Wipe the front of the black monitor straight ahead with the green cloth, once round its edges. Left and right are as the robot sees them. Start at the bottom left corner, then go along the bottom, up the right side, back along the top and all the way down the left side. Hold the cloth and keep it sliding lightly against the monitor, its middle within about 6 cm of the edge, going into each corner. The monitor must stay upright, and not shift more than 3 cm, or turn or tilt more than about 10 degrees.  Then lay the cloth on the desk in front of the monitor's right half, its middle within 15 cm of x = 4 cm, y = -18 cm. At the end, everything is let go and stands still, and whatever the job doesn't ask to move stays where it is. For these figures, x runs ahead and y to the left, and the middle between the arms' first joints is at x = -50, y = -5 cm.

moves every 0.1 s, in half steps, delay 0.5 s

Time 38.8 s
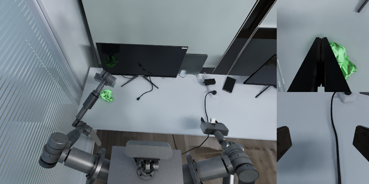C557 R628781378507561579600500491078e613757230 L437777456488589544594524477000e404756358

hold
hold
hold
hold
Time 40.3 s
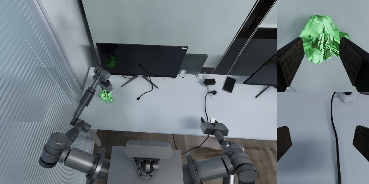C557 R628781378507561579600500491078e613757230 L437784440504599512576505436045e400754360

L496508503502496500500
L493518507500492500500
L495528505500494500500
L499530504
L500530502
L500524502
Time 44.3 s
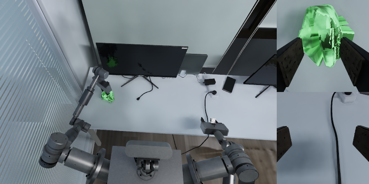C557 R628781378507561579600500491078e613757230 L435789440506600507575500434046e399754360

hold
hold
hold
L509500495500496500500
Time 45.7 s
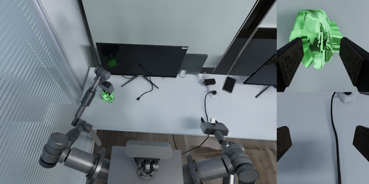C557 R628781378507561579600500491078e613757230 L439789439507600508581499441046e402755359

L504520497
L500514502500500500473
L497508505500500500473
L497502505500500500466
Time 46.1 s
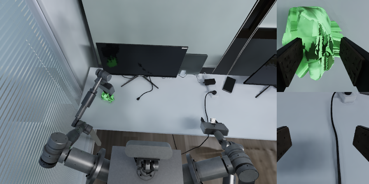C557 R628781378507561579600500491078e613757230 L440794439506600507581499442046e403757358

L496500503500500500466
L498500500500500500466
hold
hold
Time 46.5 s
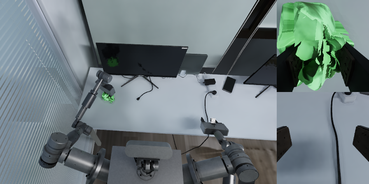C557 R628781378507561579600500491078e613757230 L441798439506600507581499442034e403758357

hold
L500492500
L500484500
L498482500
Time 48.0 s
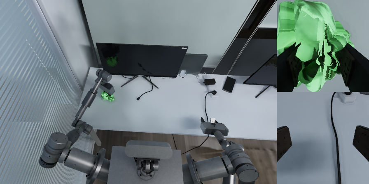C557 R628781378507561579600500491078e613757230 L440794439506600507581499441034e403756358

L488472597550458507490
L493492602551460505490
L497500585541468502490
L500500567533478501490
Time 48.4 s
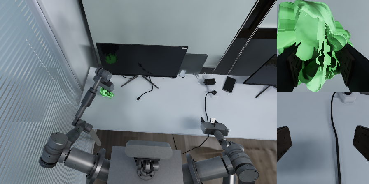C557 R628781378507561579600500491078e613757230 L438782443500598519587509452034e403755359

L499498549518488501490
L501500532
L503496520
L502496514
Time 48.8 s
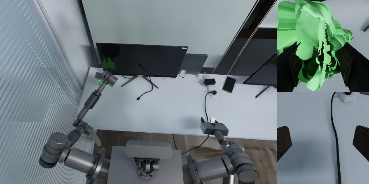C557 R628781378507561579600500491078e613757230 L436776463485585550596524488034e405756358

L501498508
hold
hold
hold
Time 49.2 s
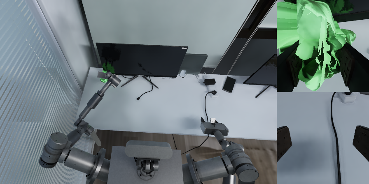C557 R628781378507561579600500491078e613757230 L437777471480579558597526498034e407756359

hold
L501498506
L499498510
L501498506
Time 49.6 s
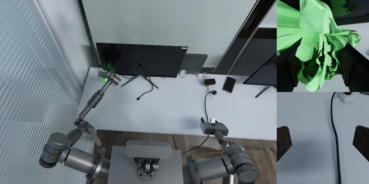C557 R628781378507561579600500491078e613757230 L437777473480579558597525498034e407755360

hold
hold
hold
hold
hold
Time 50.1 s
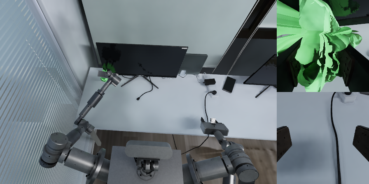C557 R628781378507561579600500491078e613757230 L437777474480579557597525498034e407755360

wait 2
L520500499499502494490
L542500498499502490490
L572498495499502482490
L596498494498504476490
L602498493498504476490
L602498493498502476490
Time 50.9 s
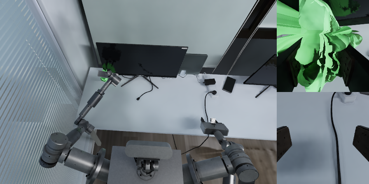C557 R628781378507561579600500491078e613757230 L437777474481580557597525498034e408754360

L600498493498502474490
L602498493498504474490
L600498493498504474490
L600498493498504474490
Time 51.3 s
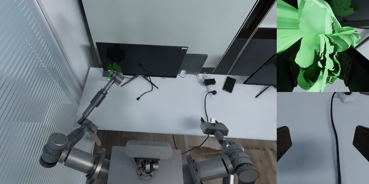C557 R628781378507561579600500491078e613757230 L452776473493582557599511496034e414754361

L600500493498502476490
L602500493496502476490
L602500493496504474490
L602498493498504474490
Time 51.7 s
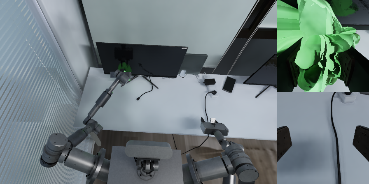C557 R628781378507561579600500491078e613757230 L474776472510582557600492494034e422753360

L600500493498502476490
L600500493498502476490
L602500493498504474490
L602500495498504474490
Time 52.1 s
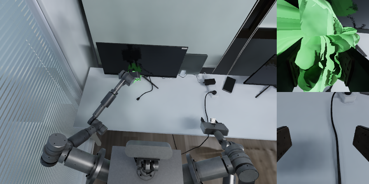C557 R628781378507561579600500491078e613757230 L495776471526579555596474493034e430752359

L600500495498502474490e519486505
L600498495498502476490e517484508
L598500495498502476490
L600500495498504474490
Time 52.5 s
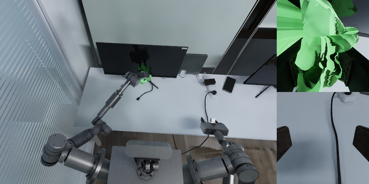C557 R628781378507561579600500491078e613757230 L516776470541574553589456492034e437751358

L601500497500504474490
L603498497500502476490
L602498495498502476490
L602496495498504474490e539444520
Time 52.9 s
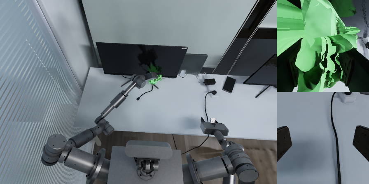C557 R628781378507561579600500491078e613757230 L538776469555565552579439492034e442748359

L578494496499502482490e531448520
L551494501500500488490
L526474498499502496490
L507450495499502504490
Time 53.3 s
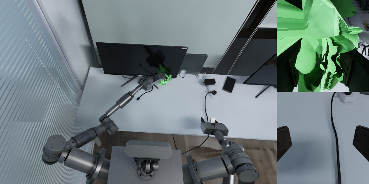C557 R628781378507561579600500491078e613757230 L559778468568554550566426491034e450742359

L501418494499502508490
L499398494499504508490
L499388494499504508490
L501388494499502506490
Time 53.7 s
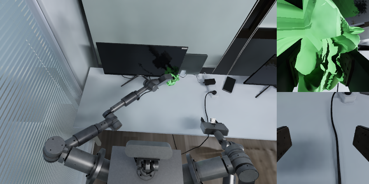C557 R628781378507561579600500491078e613757230 L573777467574546548557418491034e456733362

L501386494501502506490
L499388494
L499386494500500502490
L501386494500500502490e500438526
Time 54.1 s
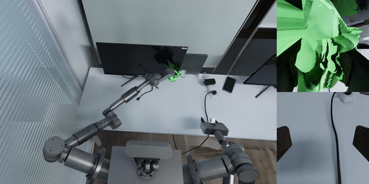C557 R628781378507561579600500491078e613757230 L574760466573551546561421491034e456730364

L501386494e502432526
L497388496500500502490
L499388494
L499386492
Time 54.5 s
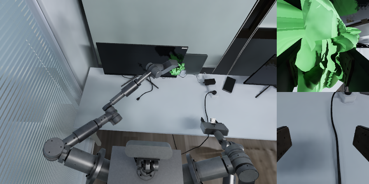C557 R628781378507561579600500491078e613757230 L574737464571554545563423491034e457721369

L499414494
L500442498
L500474498
L500492500
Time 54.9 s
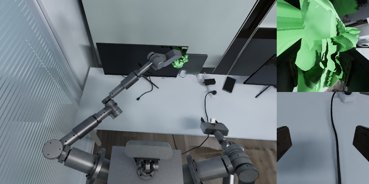C557 R628781378507561579600500491078e613757230 L574714463571555544564424491034e458709373

hold
hold
hold
hold
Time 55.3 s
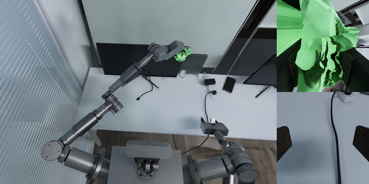C557 R628781378507561579600500491078e613757230 L574698462571555545564424491034e459699374

L477500497
L455500497498500502490
L424506503499498508490
L404504504500498512490
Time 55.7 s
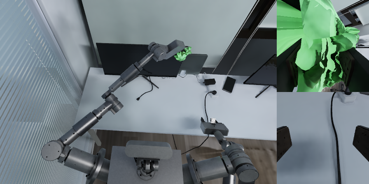C557 R628781378507561579600500491078e613757230 L574697462571554545564424491034e459698375

L396502507500496516490
L396502507501496520490
L400500505501496522490
L398498507502496524490
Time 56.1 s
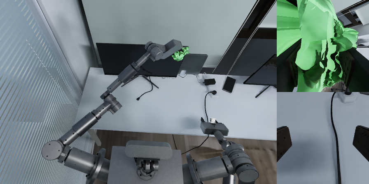C557 R628781378507561579600500491078e613757230 L567696461570555545565425491034e456702376

L400498507502498526490
L400498505502496528490
L400498505502496530490
L400498507502496530490
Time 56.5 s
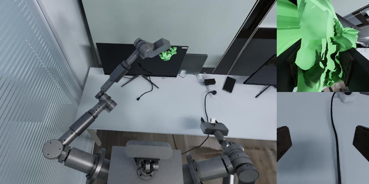C557 R628781378507561579600500491078e613757230 L546697462562564546574434492034e447706380

L402498506503496532490
L402498505503496534490
L402498505503496536490
L402498505503496536490
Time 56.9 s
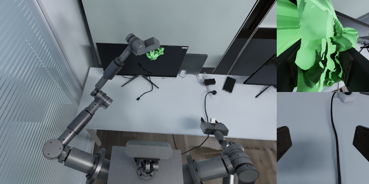C557 R628781378507561579600500491078e613757230 L525696462547574548586450493034e440703383

L402498505504496538490
L404500504504496540490e484492504
L404502506504496540490e484498504
L404502506504496542490
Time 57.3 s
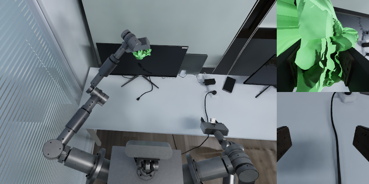C557 R628781378507561579600500491078e613757230 L504697463526582551596473494034e435699385

L402502505504494544490
L402504505504494544490
L402506506504496544490
L402506506505496546490
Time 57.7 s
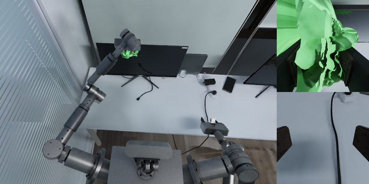C557 R628781378507561579600500491078e613757230 L484697464500585553600502495034e431696387

L400508507503496548490
L400508507503496548490
L424508505503496536490
L448506504504496524490
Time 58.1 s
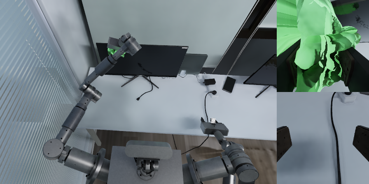C557 R628781378507561579600500491078e613757230 L463697465472578556594534499034e425696388

L474526504502498512490
L493548505
L499580508
L499602510
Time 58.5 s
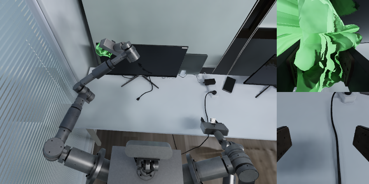C557 R628781378507561579600500491078e613757230 L444698466447563557577564502034e416699388

L499614510
L499612510
L499612510e499566478
L499612510e500566476
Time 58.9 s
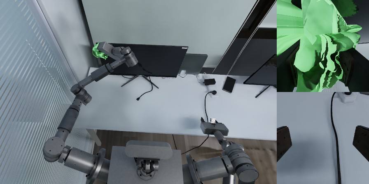C557 R628781378507561579600500491078e613757230 L439705467442557557572569504034e412704388

L501614508
L499612508
L499612510
L499612510
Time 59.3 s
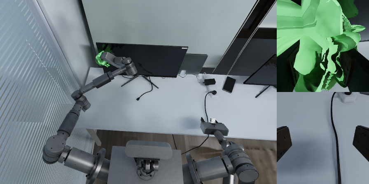C557 R628781378507561579600500491078e613757230 L439727470441557558572569504034e410716384

L499610510
L499610508
L501584506
L501556504
